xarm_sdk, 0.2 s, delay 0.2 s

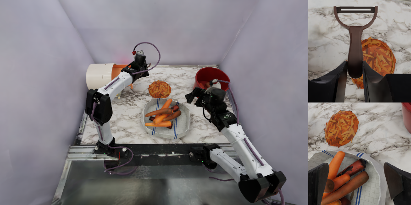R 301 -197 230, 87 26 -41, 11 -93 -36, 90. L 504 121 195, 81 -10 -58, 7 -96 27, 24. Camera -110 16 853, 49 3 -87, 7 -100 0
right.set_servo_cartesian([301.0, -197.1, 229.6, -139.0, -56.9, -29.5])
right.set_gripper_position(850)
left.set_servo_cartesian([503.9, 121.0, 195.3, 155.1, -50.6, 23.6])
left.set_gripper_position(227)

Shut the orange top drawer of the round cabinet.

right.set_servo_cartesian([301.1, -197.1, 229.9, -138.9, -56.9, -29.5])
left.set_servo_cartesian([502.6, 183.5, 207.7, 146.0, -48.5, 33.6])
left.set_gripper_position(0)
